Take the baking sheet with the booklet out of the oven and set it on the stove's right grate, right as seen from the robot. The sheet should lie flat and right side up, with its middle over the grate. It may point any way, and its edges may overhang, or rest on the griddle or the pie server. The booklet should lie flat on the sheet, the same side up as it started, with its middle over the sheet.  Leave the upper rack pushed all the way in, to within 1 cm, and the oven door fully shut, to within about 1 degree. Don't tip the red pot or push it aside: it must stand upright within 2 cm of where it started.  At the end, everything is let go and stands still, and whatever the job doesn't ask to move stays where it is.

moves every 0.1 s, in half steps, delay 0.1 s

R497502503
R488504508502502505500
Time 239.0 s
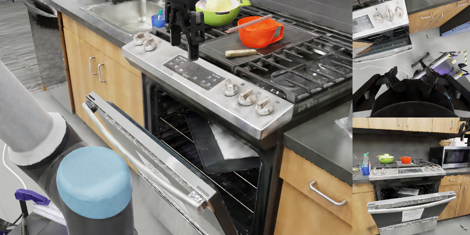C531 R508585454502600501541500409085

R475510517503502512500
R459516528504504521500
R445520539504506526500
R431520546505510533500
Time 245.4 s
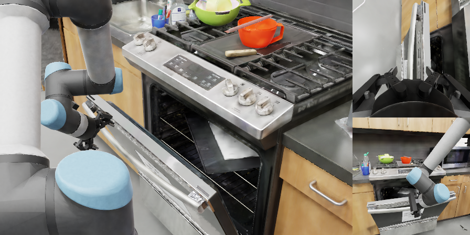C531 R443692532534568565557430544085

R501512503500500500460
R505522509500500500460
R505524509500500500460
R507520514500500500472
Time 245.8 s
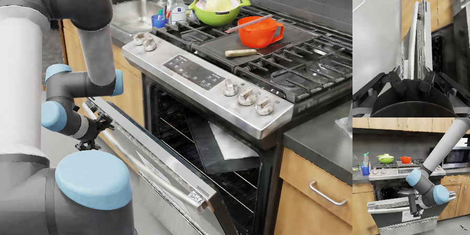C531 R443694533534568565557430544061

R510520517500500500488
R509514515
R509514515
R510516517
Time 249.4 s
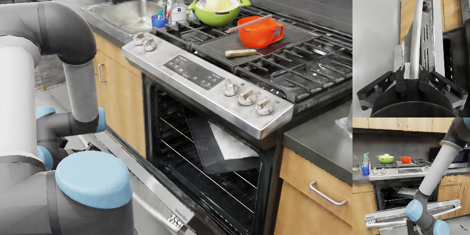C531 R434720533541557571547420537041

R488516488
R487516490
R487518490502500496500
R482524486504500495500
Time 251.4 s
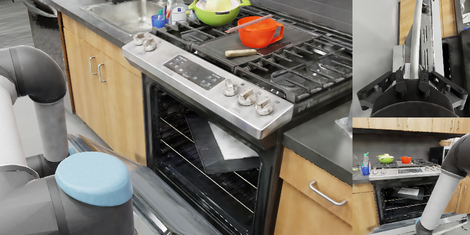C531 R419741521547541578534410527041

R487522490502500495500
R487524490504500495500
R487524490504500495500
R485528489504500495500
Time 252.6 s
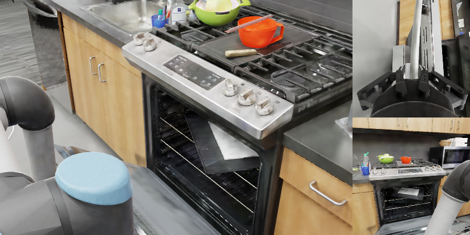C531 R412754516550532581526406521041

R489528491504500495500
R487528490504500495500
R487528490502500495500
R487530490502498495500
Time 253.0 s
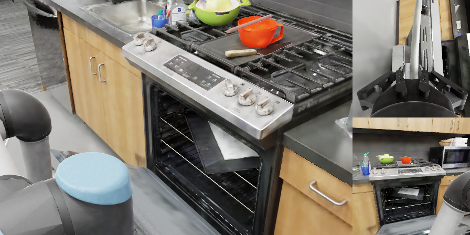C531 R411758515551528581524405518041

R491528491502498495500
R491528491504500495500
R488530492
R491526491503500497500
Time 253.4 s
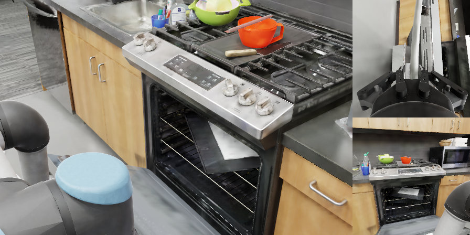C531 R408764513551524582520403516041

R494516495
R499506497
R494498489
R487494479
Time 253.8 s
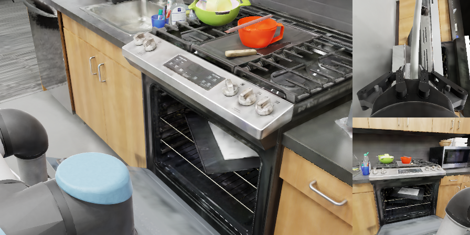C531 R407767512552523583519403515041

R482490472
R481488474
R480486476
R482484477
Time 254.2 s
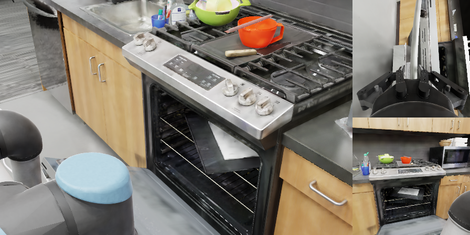C531 R405766507552523583519403515041

R481484478
R480484480
R472446479497498507500
R464406477492494514500
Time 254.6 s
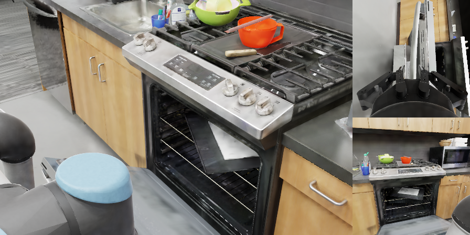C531 R402764502551524582519403516041

R467372490490494517500
R476368505493494516500
R493366521495496511500
R501366527497496507500
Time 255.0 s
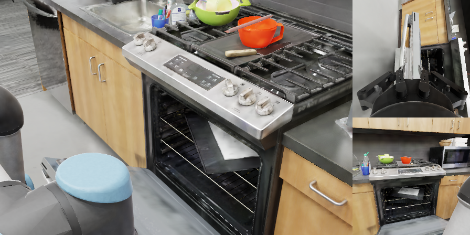C531 R398743500546533583527406522041

R506368531498498505500
R506368531499498506500
R506368531499498506500
R506368531498496505500
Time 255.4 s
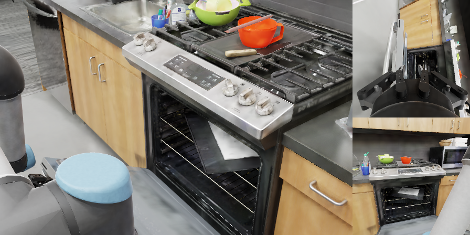C531 R399720505543536583530408524041

R504414521
R501460512
R501494503
R501496503
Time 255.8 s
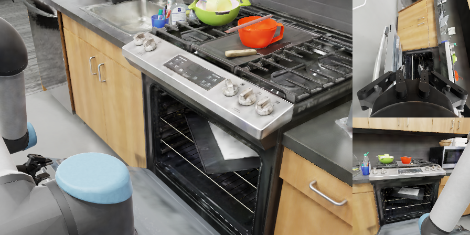C531 R399707508541538583531409526041

R501496503
R499496502
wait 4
R508502506499502502500
R530512520498504505500
R565524540496506509500
R604536557494510513500
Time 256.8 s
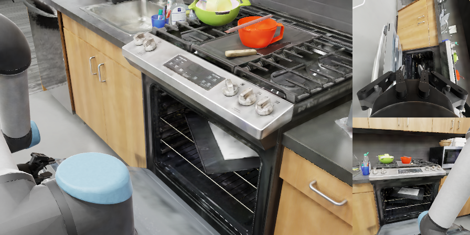C531 R403708510542539582534410526041

R638544568493512516500
R665548572493514521500
R689550567494514524500
R707546557498516525500
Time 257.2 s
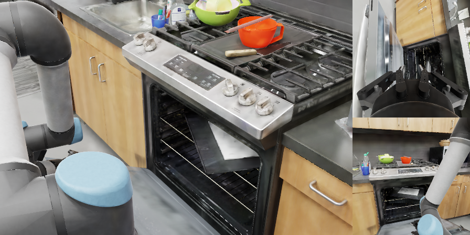C531 R428716522543547577546415527041

R719542543499516526500
R724534528504516526500
R722526509506516525500
R714518491510516522500
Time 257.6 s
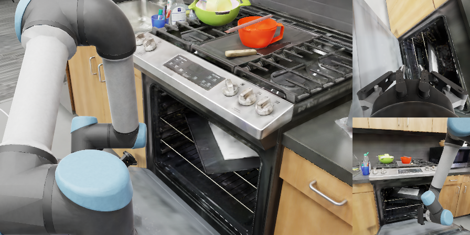C531 R468723529542554573561424521041

R702510474511514520500
R684502461512512516500
R660496455512510512500
R637492454511510509500
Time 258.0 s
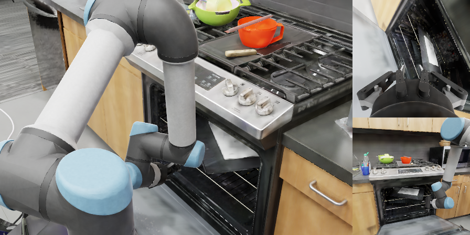C531 R504725525542554573572431510041

R609490457510508507500
R579492465508506506500
R547494477505504502500
R519498491
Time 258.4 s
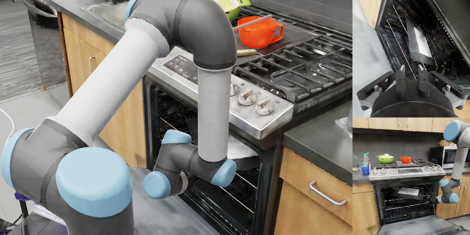C531 R523723517543551574575434502041

R505498498
hold
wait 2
R503504503502498496500
R511508516505490489500
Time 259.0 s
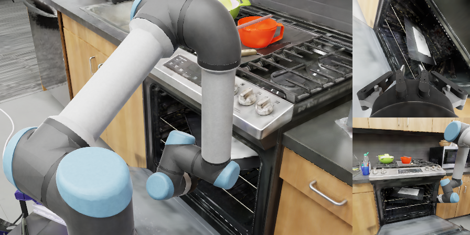C531 R524723517543551574575434501041

R522516529510482478500
R530524540514474464500
R535528540516472455500
R535528535516468444500
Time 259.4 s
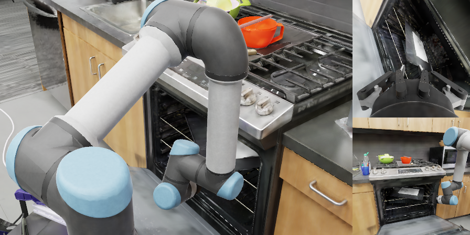C531 R528725522541538583563422505041

R532528527517470437500
R525528518514472434500
R516526507513476436500
R507522499511482441500
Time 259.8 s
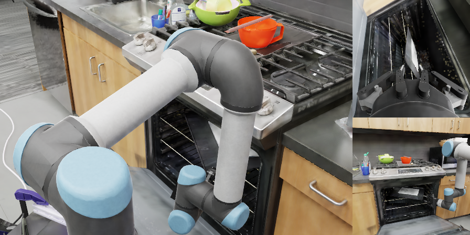C531 R534729528535514593527404504041

R502518495510486454500
R499514493504492471500
R499510493501496487500
R497508497
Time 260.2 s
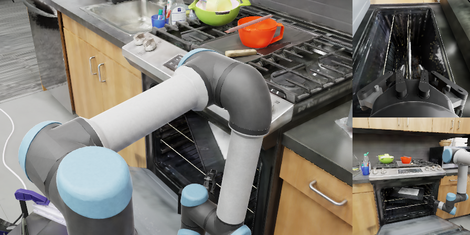C531 R535731527529500596500400500041

R499508497
R499508497
R497506497
R498504499
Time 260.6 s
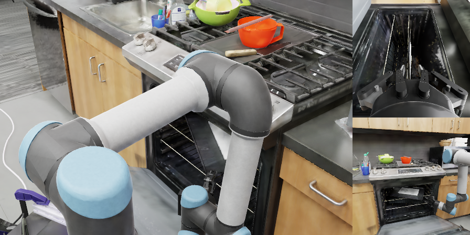C531 R535731527529500596499400500041

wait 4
R502504510
R506508520
R507512529
R507512529
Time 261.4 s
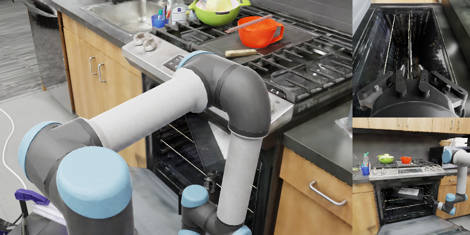C531 R536733529529500596500400500041

R507512529
R505510522
R505506522
R507502523
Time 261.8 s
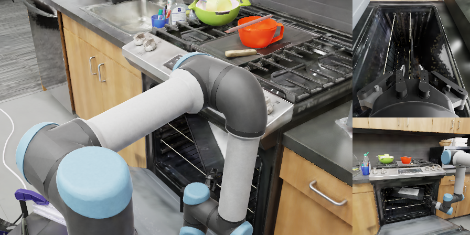C531 R537734534529500596500400500041

R508500526
R506500525
R505498522
R506498520
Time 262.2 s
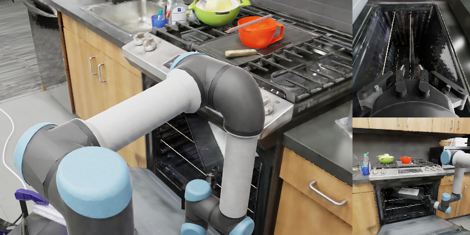C531 R538735538529500596500400500041

R506498516
R506498516
R504498515
R504498515
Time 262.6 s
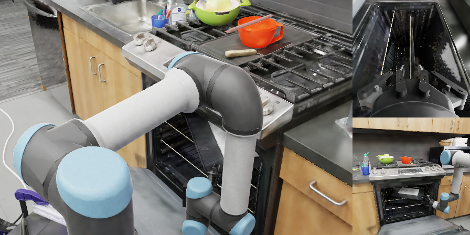C531 R539735541529500596500400500041

R503498512
R503498512
R504498511
R504498511
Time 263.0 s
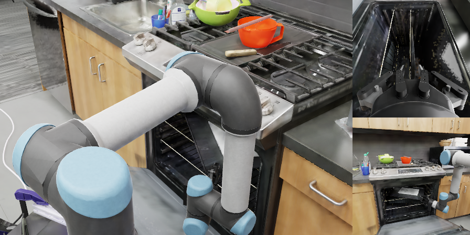C531 R540735543529500596500400500041

R503498508
R502498510
R503500508
R503500508
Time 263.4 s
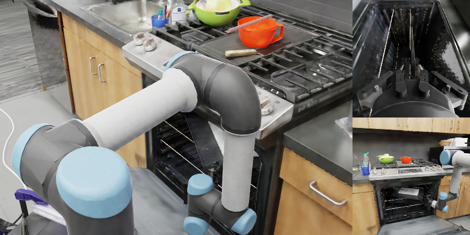C531 R540735544529500596500400500041

R501500507
R501498507
R501498507
R502498505
